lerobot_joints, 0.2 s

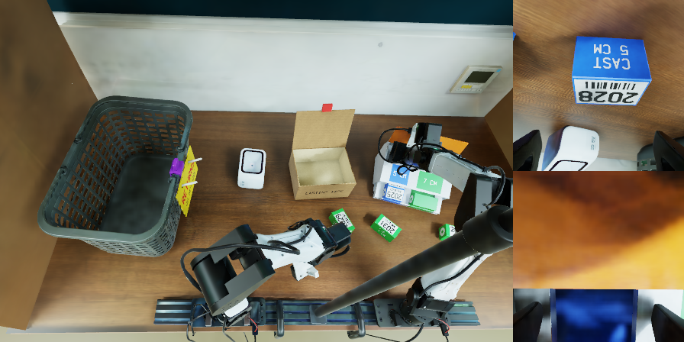R joints -8 110 72 -13 6 8, 488 -329 103, 60 -18 -78, -27 -96 1, 74. L joints -62 85 47 -54 -33 88, 187 103 90, 46 28 -84, -52 85 0, 75. Camera -119 211 940, 54 -3 -84, 0 -100 4
{"right_j1.pos": -7.8, "right_j2.pos": 110.4, "right_j3.pos": 72.0, "right_j4.pos": -13.5, "right_j5.pos": 5.8, "right_j6.pos": 8.4, "right_grip.pos": 74, "left_j1.pos": -62.0, "left_j2.pos": 84.7, "left_j3.pos": 46.8, "left_j4.pos": -53.9, "left_j5.pos": -33.0, "left_j6.pos": 87.6, "left_grip.pos": 76}

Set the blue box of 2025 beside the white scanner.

{"right_j1.pos": -7.4, "right_j2.pos": 104.8, "right_j3.pos": 70.4, "right_j4.pos": -17.1, "right_j5.pos": 5.7, "right_j6.pos": 8.7, "right_grip.pos": 75, "left_j1.pos": -62.0, "left_j2.pos": 84.7, "left_j3.pos": 46.8, "left_j4.pos": -53.9, "left_j5.pos": -33.0, "left_j6.pos": 87.6, "left_grip.pos": 76}
